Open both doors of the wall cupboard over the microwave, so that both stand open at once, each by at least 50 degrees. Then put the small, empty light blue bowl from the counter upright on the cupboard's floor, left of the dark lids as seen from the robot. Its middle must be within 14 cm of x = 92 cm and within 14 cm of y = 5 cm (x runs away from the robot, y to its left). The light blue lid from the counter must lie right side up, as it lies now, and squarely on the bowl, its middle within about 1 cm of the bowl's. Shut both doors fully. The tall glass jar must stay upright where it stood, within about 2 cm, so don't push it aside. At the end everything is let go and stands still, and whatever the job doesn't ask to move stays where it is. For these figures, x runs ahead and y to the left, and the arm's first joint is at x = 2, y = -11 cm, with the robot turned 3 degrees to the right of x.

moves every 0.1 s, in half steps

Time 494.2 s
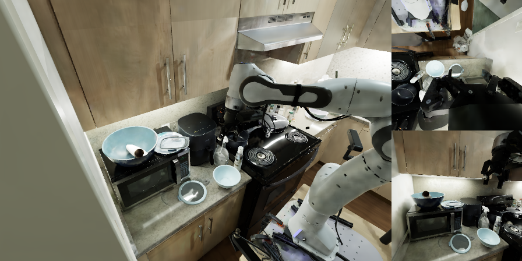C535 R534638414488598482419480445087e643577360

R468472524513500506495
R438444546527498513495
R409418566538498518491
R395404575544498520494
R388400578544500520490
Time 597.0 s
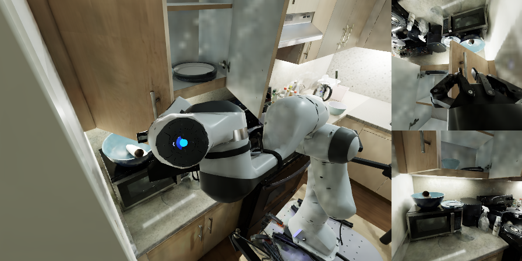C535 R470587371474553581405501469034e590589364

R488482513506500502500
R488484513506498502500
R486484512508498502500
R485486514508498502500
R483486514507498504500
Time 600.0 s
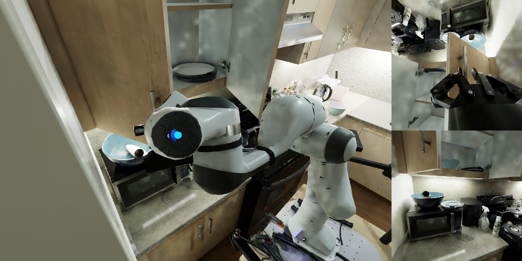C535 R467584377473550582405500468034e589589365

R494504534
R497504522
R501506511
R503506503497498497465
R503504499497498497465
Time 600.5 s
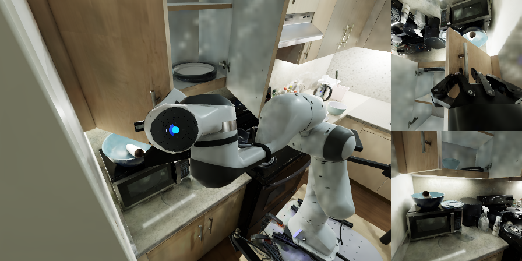C535 R466584381473549583405500469026e590589367

R503504499497498497469
R503506499497498497478
R501506498497498497486
R501506498497498497486
R501506498497498497486
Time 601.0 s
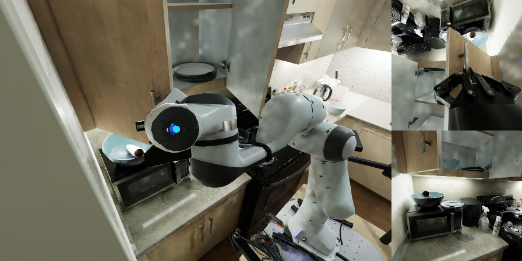C535 R467584381473550582405500469013e590589367

R501506498
R501506498
R501504498
R499504497
R509506518499498497490
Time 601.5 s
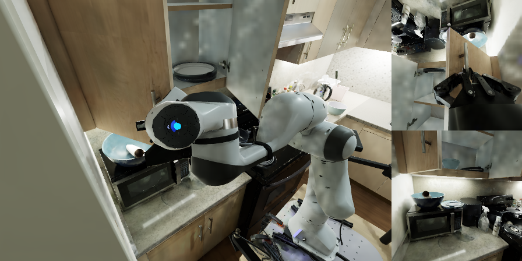C535 R467584381473550582405500468013e591588367

R520506536497496497490
R531506562495492496490
R537506583494492498490
R541504596496492499490
R541504605500494500490
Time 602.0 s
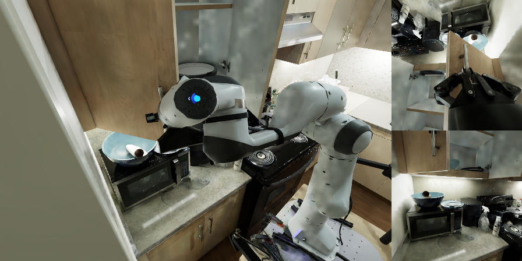C535 R471585391468557576408500462013e603582370

R538504608503494499490
R533504609503494499490
R527504609501492498490
R523504608500492500490
R518504604500492500490
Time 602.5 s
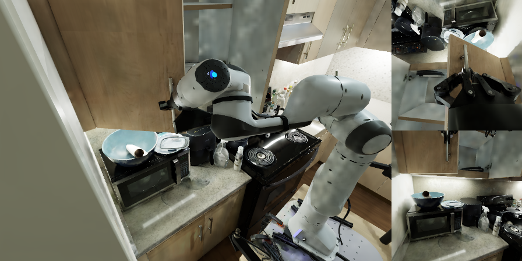C535 R476585408465559572410500457013e616578369

R512504602501490498490
R509504601499490497490
R506504596497490497490
R500504596497490497490
R496506595497490495490
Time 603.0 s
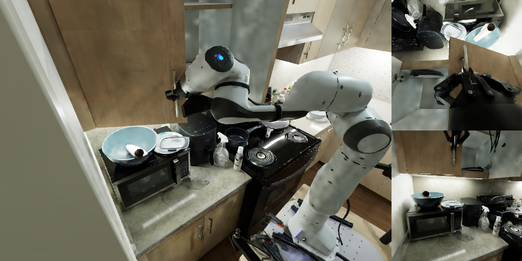C535 R478585428460562567414499449013e620577370

R495506592497490495490
R490506595497492495490
R485506598496492492490
R482506599496492492490
R476506604495494490490
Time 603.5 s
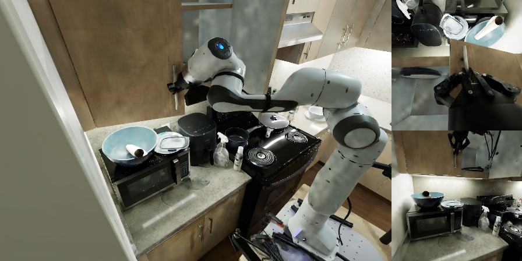C535 R475585444455564562418498442013e617577375

R471506606495494490490
R469506601495494490490
R475506580497496491490
R476506572497496491490
R481506563497494491490
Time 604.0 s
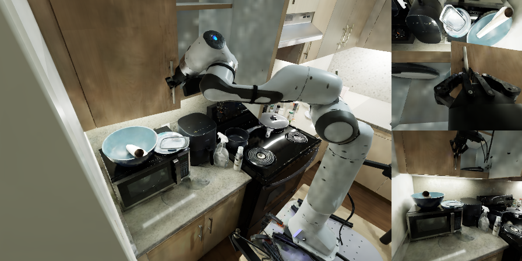C535 R471585457453567558422498438013e610580383

R482504557495494490490
R484504552497496491490
R486504546497500491490
R488504538498502493490
R489504534498502493490
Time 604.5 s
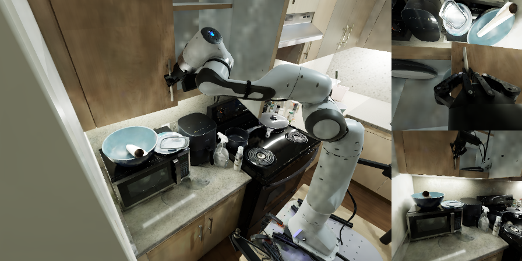C535 R468585464451568555424498435013e606582388

R491504531498504493490
R492504525498504493490
R492504525498504493490
R490504524500504494490
R494504521500504494490
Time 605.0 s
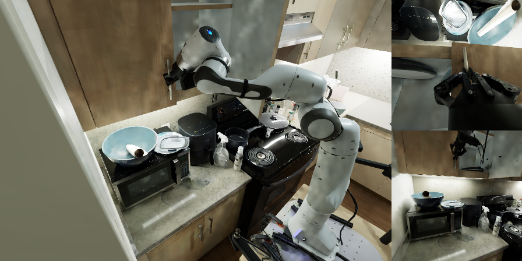C535 R467585466451568554424498435013e604584390

R495504517500504494490
R498504514500504494490
R498504512500504494490
R499504510500504494490
R499504510500504494490
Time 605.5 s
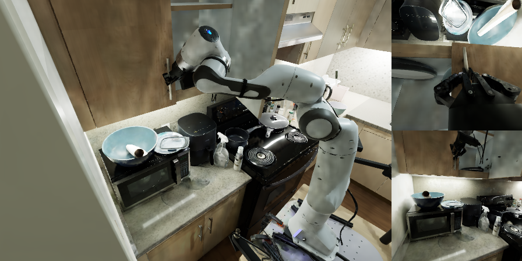C535 R466585467451569554424498435013e603584391

R499504510500504494490
R499504510502504494490
R500504508
R501504504
R503504503
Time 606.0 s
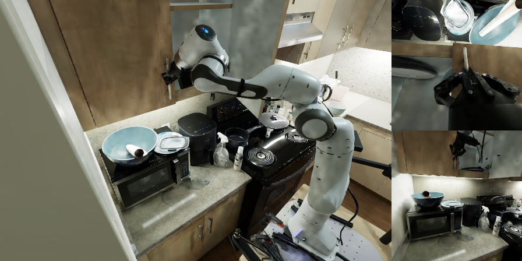C535 R466585468454570555424500436013e600586393

R504504501
R504504499
R504504499
R504504499
R504504499
R504504499
R504504499
R504504499
R503502499500502500525
R503500499500502500525
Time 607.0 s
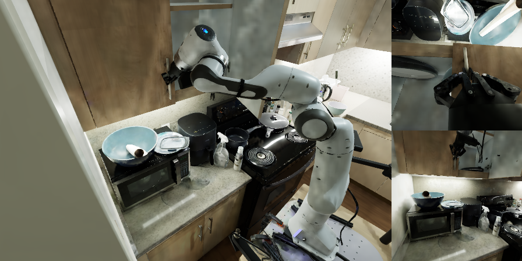C535 R466585468454569555423500436014e600586393

R518500474498500499524
R529488448501498503516
R543478421501496504507
R541474423502494507500
R551470415500492506500
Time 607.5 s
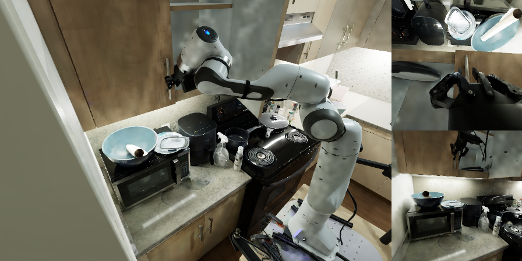C535 R472587463459572556421503438038e606582388

R557470417499492504500
R564470415499490504500
R549472429501490504500
R555472429499490502500
R562472429498488499500
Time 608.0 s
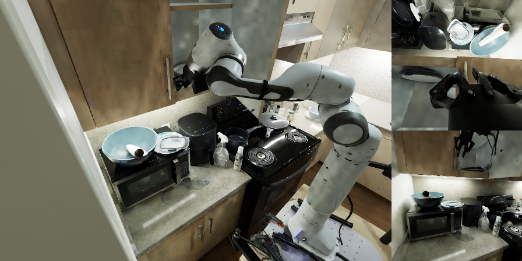C535 R483585452460574554421503438038e616578378

R569468425497486497500
R557468438498486499500
R559466437500486500500
R562468433498486499500
R567468426497486497500
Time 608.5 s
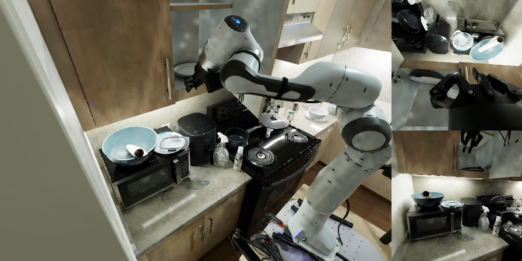C535 R495582443463577552422505437038e625576370

R551470436498486499500
R552468432498486499500
R553468429497484501500
R560468422496484499500
R545470434497484501500
